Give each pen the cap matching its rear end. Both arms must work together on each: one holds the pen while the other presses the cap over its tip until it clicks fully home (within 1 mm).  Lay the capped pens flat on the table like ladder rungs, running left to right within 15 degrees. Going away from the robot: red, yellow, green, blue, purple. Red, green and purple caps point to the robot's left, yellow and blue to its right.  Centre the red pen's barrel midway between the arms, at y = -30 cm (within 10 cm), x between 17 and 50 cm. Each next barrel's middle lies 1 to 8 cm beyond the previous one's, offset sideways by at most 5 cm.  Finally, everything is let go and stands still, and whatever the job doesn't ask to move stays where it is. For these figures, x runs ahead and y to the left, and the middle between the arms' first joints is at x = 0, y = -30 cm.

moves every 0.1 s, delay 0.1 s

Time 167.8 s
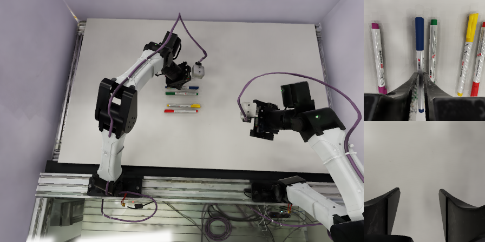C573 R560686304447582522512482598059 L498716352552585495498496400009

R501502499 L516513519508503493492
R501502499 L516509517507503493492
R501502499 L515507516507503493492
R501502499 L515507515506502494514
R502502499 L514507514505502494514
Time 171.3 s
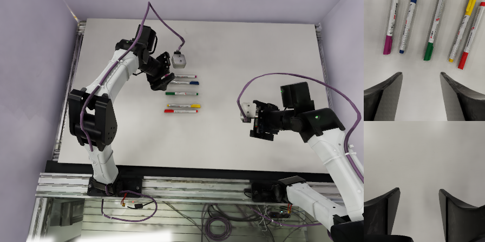C573 R560686304447582522512482598059 L482700351553584509522497402059

L490484498503495503500
L490483498503495503500
L490484498503495503500
L491484498503496503500
L493489499501497502500
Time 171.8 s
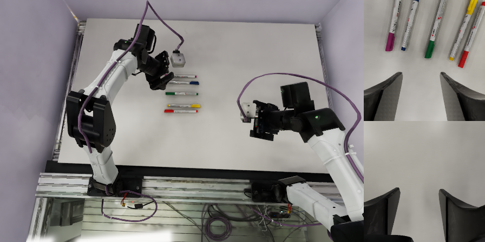C573 R560686304447582522512482598059 L480697351552584514525500403059

L495497498
L497504497
L499504497
L501504498
L501503499
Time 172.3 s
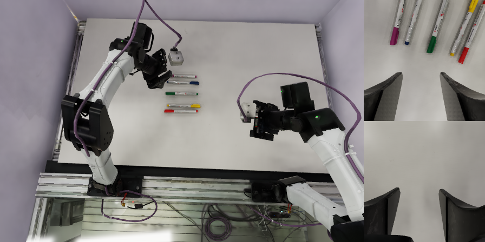C573 R560686304447582522512482598059 L479695351550585515527501404059

L502503500
L502503501
L502503502
L502502502
L502502502
L502502502
L502500502
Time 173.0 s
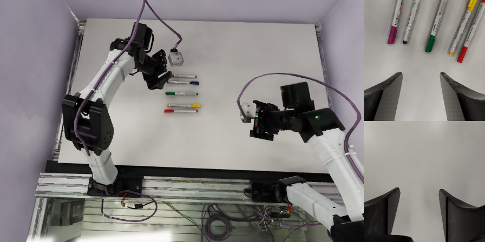C573 R560686304447582522512482598059 L479696350550586514527500404059

L502498502
L502497502
L501497501
hold
hold
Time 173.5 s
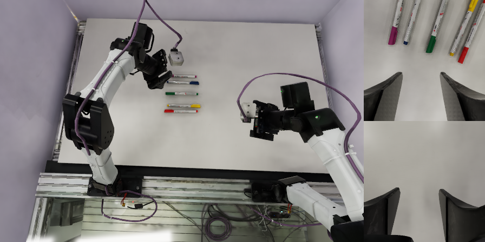C573 R560686304447582522512482598059 L479696351550586514527500404059

hold
hold
hold
hold
hold
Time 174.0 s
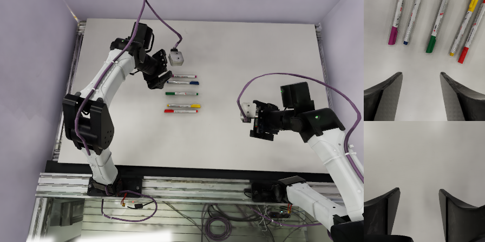C573 R560686304447582522512482598059 L479696351550586514527500404059

hold
hold
hold
hold
hold
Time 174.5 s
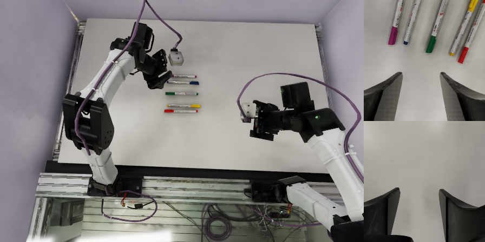C573 R560686304447582522512482598059 L479696351550586514527500404059

done
